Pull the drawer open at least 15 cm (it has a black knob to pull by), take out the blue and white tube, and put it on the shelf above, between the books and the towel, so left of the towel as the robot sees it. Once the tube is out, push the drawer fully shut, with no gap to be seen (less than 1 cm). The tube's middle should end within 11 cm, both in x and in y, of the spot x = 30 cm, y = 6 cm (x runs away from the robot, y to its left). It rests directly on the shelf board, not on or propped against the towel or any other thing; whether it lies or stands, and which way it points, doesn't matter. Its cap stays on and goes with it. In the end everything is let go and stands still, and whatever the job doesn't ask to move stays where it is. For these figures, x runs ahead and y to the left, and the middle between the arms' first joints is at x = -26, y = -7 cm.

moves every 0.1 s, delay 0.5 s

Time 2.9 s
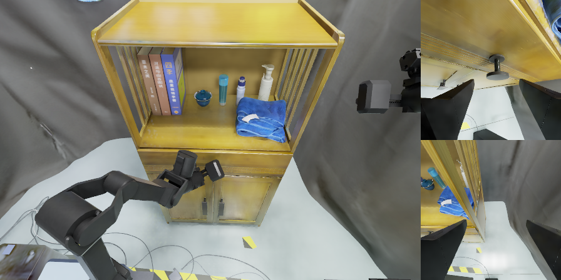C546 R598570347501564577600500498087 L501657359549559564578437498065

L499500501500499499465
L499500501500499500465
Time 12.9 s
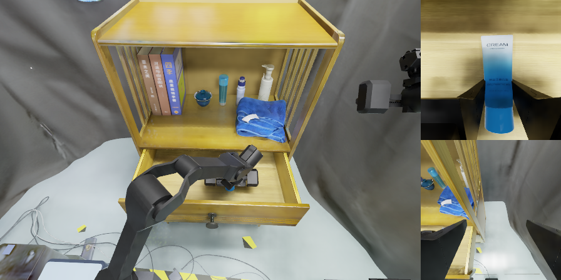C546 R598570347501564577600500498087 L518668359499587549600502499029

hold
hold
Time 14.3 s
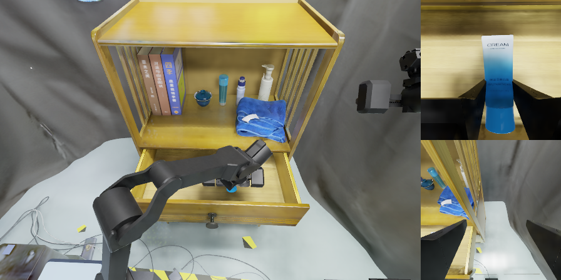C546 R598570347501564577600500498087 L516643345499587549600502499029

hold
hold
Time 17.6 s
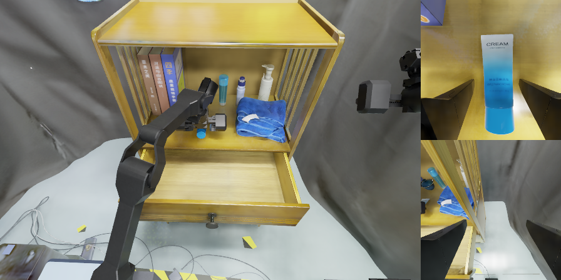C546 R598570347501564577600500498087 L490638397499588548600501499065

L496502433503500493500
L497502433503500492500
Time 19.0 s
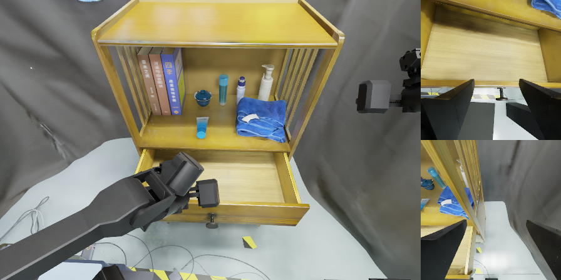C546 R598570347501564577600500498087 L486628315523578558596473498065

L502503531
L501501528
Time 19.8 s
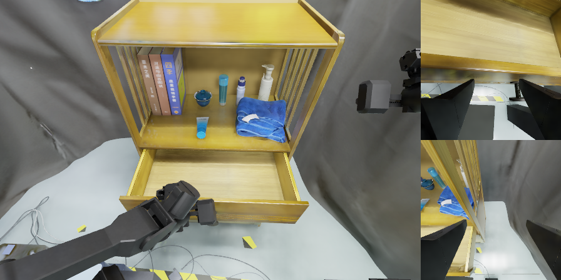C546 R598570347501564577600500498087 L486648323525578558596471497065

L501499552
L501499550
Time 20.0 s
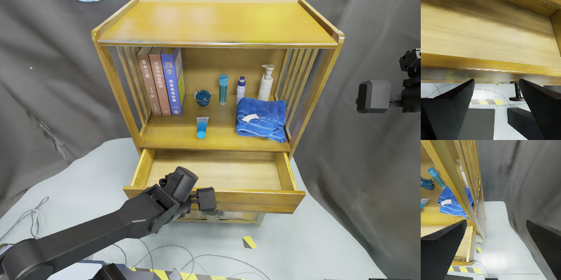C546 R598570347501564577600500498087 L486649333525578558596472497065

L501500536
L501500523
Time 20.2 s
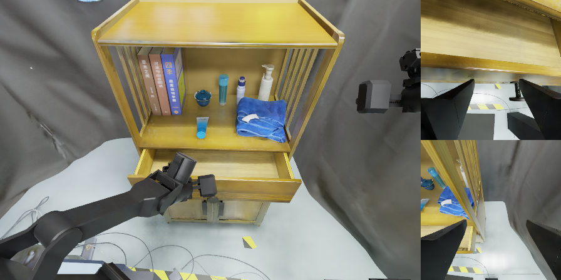C546 R598570347501564577600500498087 L487649344525578558596471498065

L501500514
L501500513
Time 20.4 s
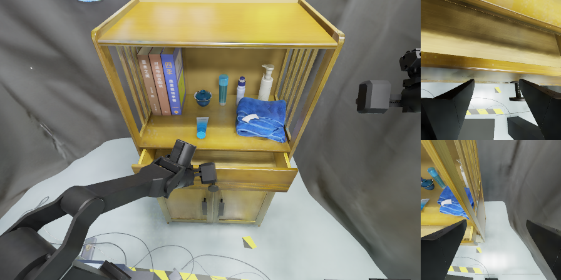C546 R598570347501564577600500498087 L487649355525578558596471497065

L500500508
L500500503
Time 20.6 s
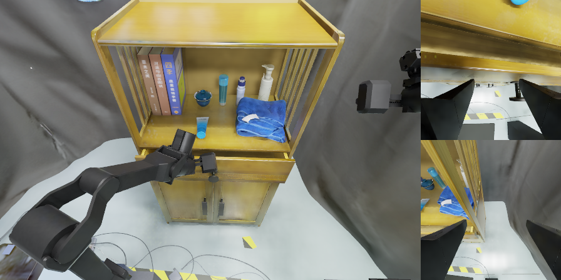C546 R598570347501564577600500498087 L487649363525578558596471498065

hold
hold
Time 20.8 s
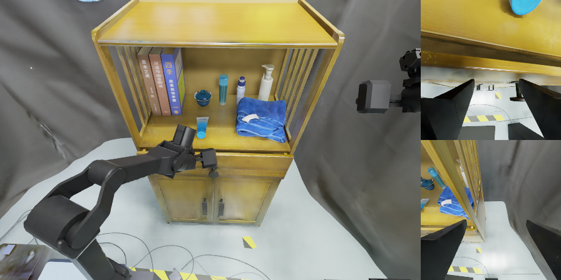C546 R598570347501564577600500498087 L487649366525578558596471498065

hold
L498496492500500500506
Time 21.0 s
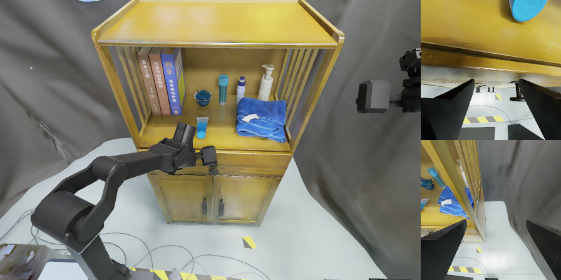C546 R598570347501564577600500498087 L487649367525578557596471497064

L496492484500500500506
L494488474500500500515
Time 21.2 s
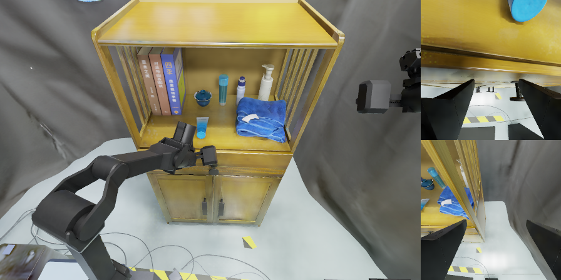C546 R598570347501564577600500498087 L487649367525578557596471497064

L493486467500500500510
L493489471500500500511
L495492478
L497495489
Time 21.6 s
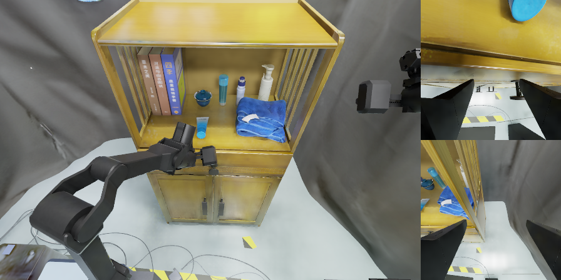C546 R598570347501564577600500498087 L486648365525578557596471497070

L499498497
hold
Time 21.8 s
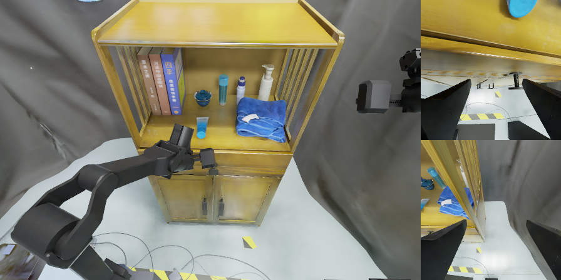C546 R598570347501564577600500498087 L485645359525578557596471497083

hold
hold
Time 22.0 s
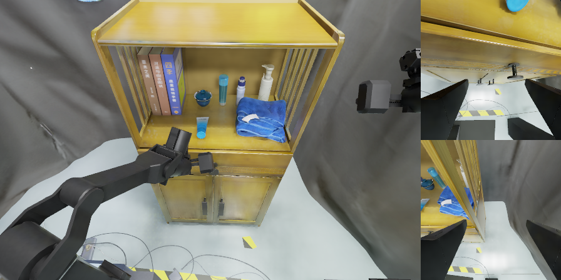C546 R598570347501564577600500498087 L484643354525578557596471497085

hold
hold
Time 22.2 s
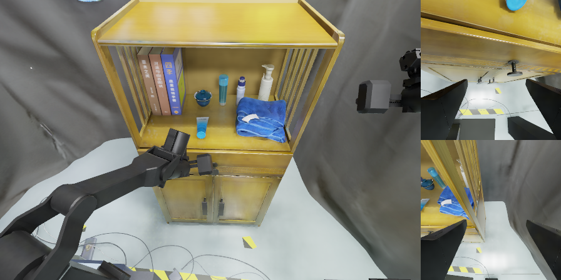C546 R598570347501564577600500498087 L484643353525578557596471497085

hold
hold
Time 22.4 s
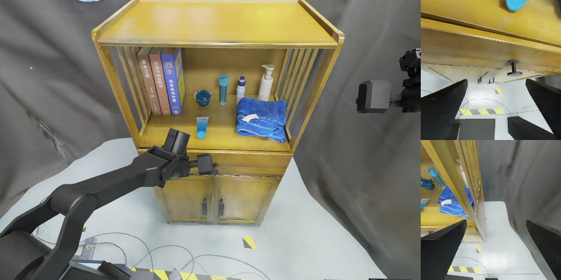C546 R598570347501564577600500498087 L484643353525578557596471497085

hold
hold
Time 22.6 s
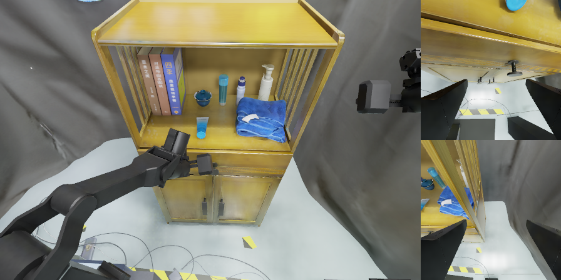C546 R598570347501564577600500498087 L484643353525578557596471497085

hold
hold
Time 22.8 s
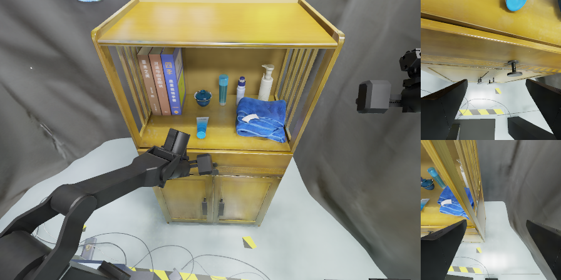C546 R598570347501564577600500498087 L484643353525578557596471497085

hold
hold
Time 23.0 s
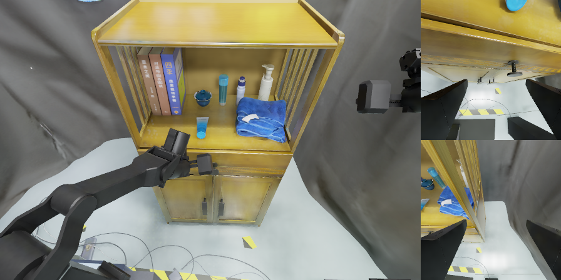C546 R598570347501564577600500498087 L484643353525578558596471497085

done
